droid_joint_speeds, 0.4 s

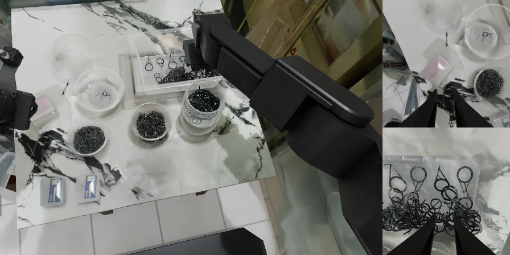R joints -63 3 68 -33 -66 -29 74, 607 -106 39, 3 -1 -100, -4 -100 1, 26. L joints 67 -52 -86 84 79 7 -49, 529 296 118, 38 -18 -91, -43 -90 0, 22. Camera 215 79 718, 32 -17 -93, -21 -97 10

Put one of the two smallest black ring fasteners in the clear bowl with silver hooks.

[0.02, 0.01, 0.01, 0.00, -0.01, -0.01, 0.00, 0.79, 0.00, 0.00, 0.00, 0.00, 0.00, 0.00, 0.00, 0.78]
